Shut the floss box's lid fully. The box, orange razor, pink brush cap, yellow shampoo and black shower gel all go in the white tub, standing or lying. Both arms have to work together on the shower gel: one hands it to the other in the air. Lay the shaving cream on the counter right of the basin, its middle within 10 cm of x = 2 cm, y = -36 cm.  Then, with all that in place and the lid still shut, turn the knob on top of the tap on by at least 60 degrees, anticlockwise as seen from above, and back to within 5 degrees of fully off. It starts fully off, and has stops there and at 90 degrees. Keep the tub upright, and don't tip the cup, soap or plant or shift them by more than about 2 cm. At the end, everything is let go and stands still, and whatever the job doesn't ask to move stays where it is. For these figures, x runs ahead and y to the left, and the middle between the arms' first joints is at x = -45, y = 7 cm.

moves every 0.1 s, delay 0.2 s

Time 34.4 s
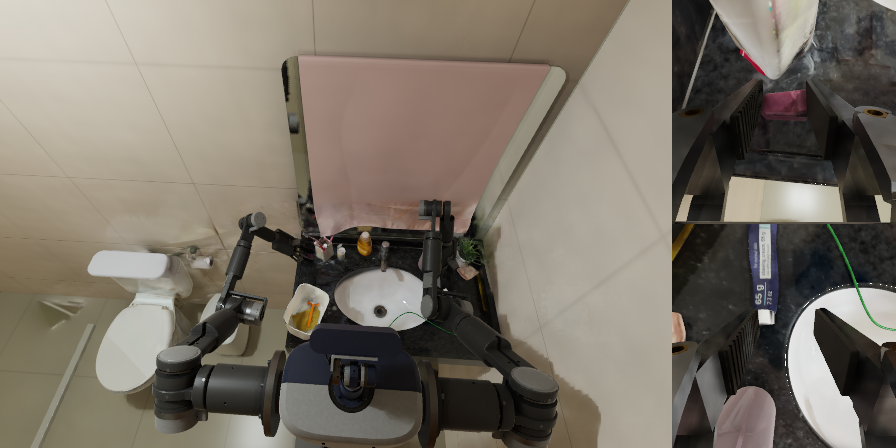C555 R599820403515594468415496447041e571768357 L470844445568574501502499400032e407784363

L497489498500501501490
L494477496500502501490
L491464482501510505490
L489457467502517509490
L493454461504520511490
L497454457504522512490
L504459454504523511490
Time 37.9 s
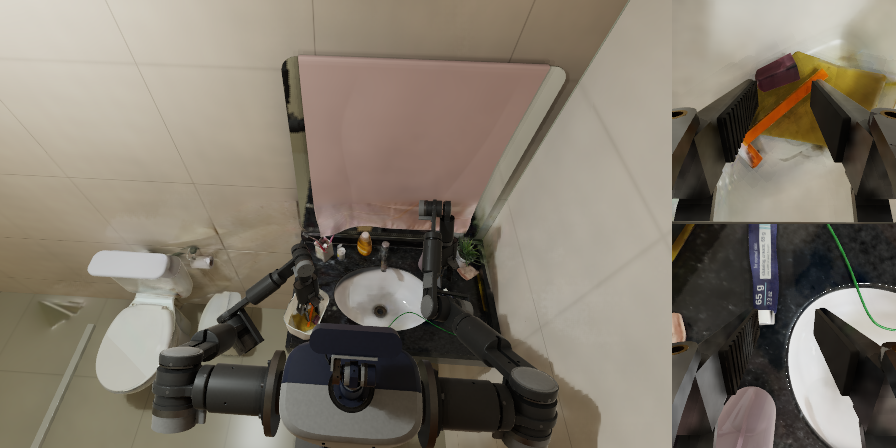C555 R599820403515594468415496447041e571768357 L473839377508596473424488436040e409793357

L500488500
L500476500
L502458502
L503445504499500500500
L510440514500493499500
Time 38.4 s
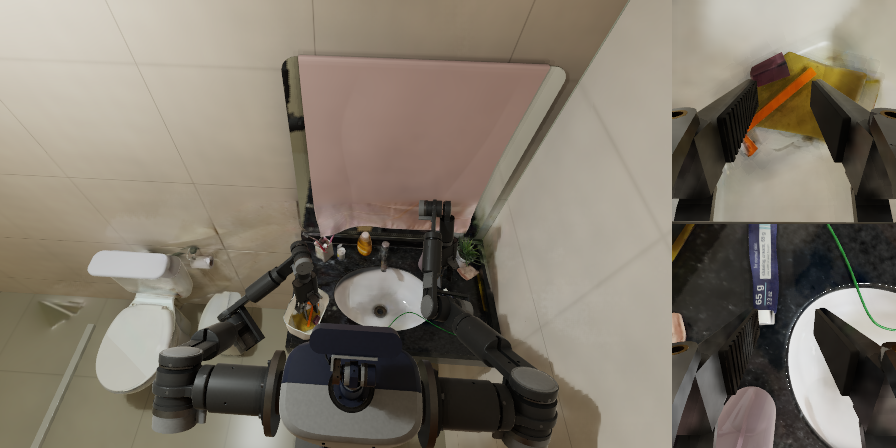C555 R599820403515594468415496447041e571768357 L471833377506596472424486436040e410790359

L516440523501485497500e515467525
L523465533502473495500e502481516
L526490544504463494500
L526504544504461493506
L527507542505461494506
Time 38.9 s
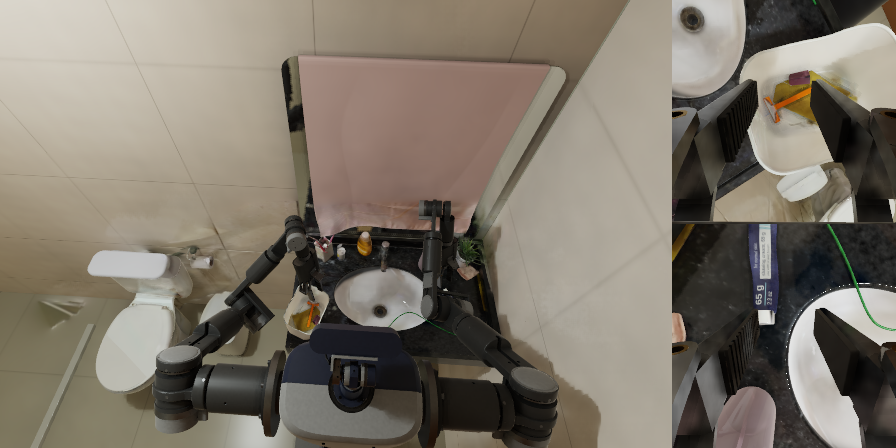C555 R599820403515594468415496447041e571768357 L479809388519596478448491415040e416780368

L527510541506460494507e500514488
L527512539507461494500e500515487
L522516537508462494500
L522518534509462493500
L519520527510462491500
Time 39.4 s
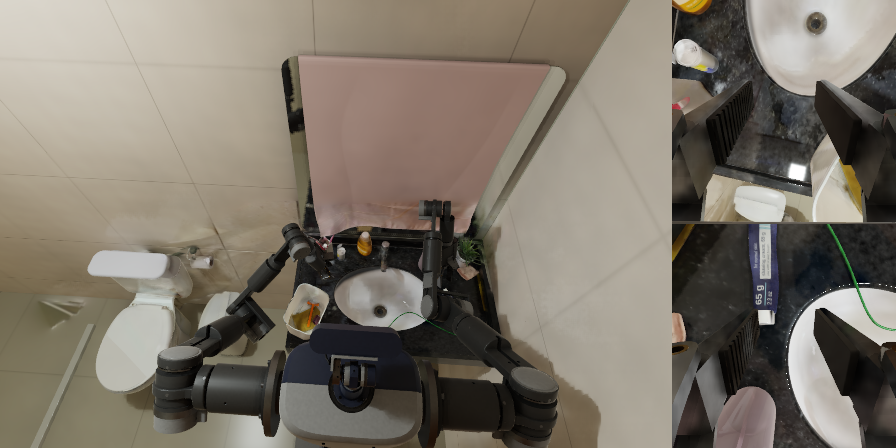C555 R599820403515594468415496447041e571768357 L492813413535593512522505403046e418787361

L516521523512461490500e505528465
L511524517512461488500e503529460
L506525514513463488500
L504527510511465487500
L506525507510467487500
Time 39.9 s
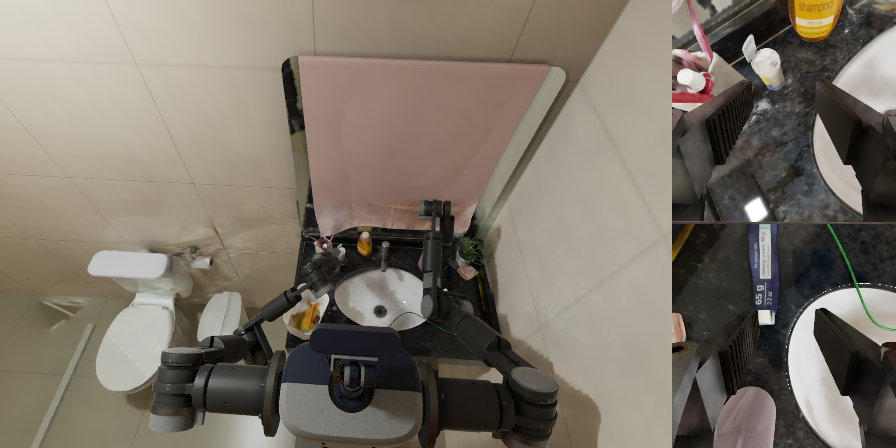C555 R599820403515594468415496447041e571768357 L498821430524578558585512448047e423800344

L504520505507475490500
L506515502504484493500e511500493
L503507501501493497500e502498504
hold
hold
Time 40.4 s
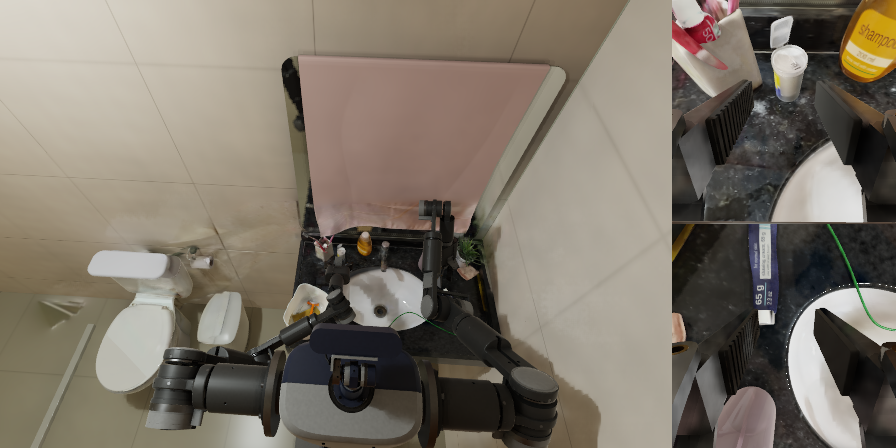C555 R599820403515594468415496447041e571768357 L500831434505565576600499494047e433807329

hold
hold
L501506507
L503513513
L502518518
L502519521
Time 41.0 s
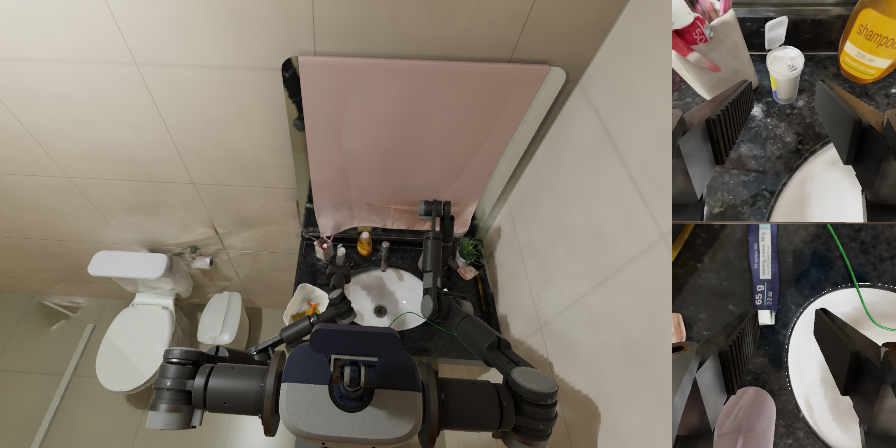C555 R599820403515594468415496447041e571768357 L501832436506564576600499493047e432806331

L501516519e494493519
L500513516e493493518
L498505510501500501460
L499501503501499500460
L500500501500500500465
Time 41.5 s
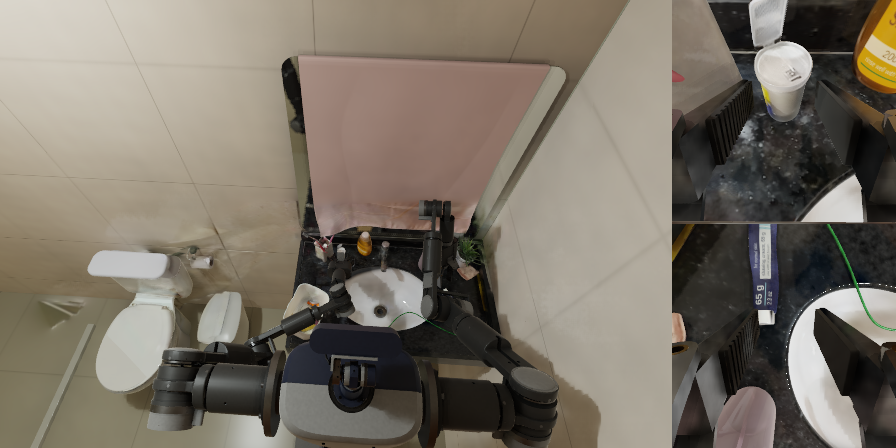C555 R599820403515594468415496447041e571768357 L502840445505565576600499494041e431803337

L500500500500500500472
L500500500500500500472
L500501499500500500472
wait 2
L501490496500501500490
L502479493500503500490
L517471480502514498490
